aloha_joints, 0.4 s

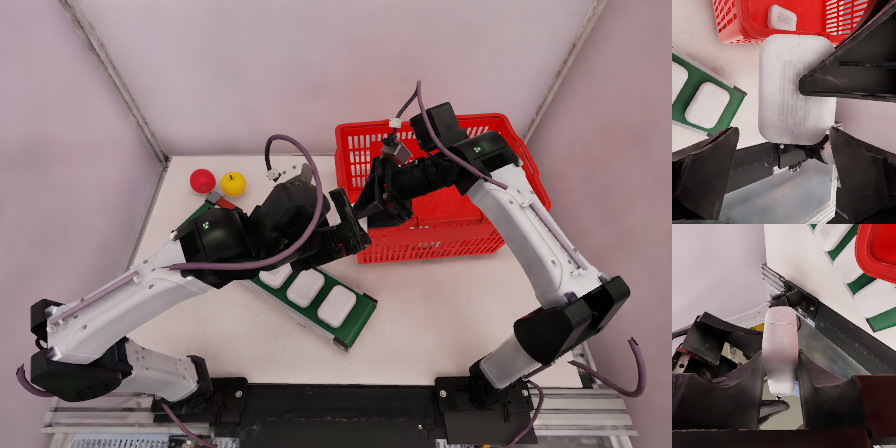R joints 27 91 104 -68 -44 43, 235 -36 339, 6 81 -59, 1 -59 -81, 27. L joints -65 79 96 -57 -21 -66, 189 -7 336, 64 -45 -62, 0 -81 58, 86. Camera -140 -8 872, 56 2 -83, 0 -100 -2
[-1.129, 1.386, 1.673, -0.987, -0.369, -1.161, 0.99, 0.466, 1.590, 1.821, -1.183, -0.766, 0.748, 0.32]

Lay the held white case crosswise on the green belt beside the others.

[-1.133, 1.385, 1.676, -0.974, -0.404, -1.170, 0.99, 0.474, 1.592, 1.836, -1.190, -0.766, 0.743, 0.00]
